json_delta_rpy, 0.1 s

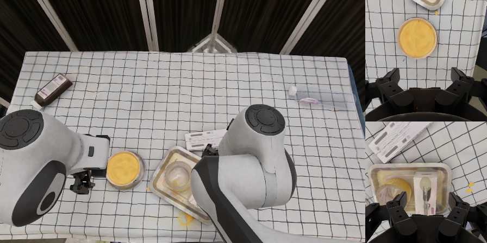R 365 -115 156, -10 7 -99, -45 -89 -1, 70. L 339 245 195, -1 0 -100, -100 -6 1, 85. Camera 241 0 858, 36 1 -93, 6 -100 1

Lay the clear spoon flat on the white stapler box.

{"right": {"position": {"x": 3.2, "y": -4.8, "z": 5.0}, "rotation": {"roll": 0.0, "pitch": -0.1, "yaw": -0.2}, "grip": 1.00}}
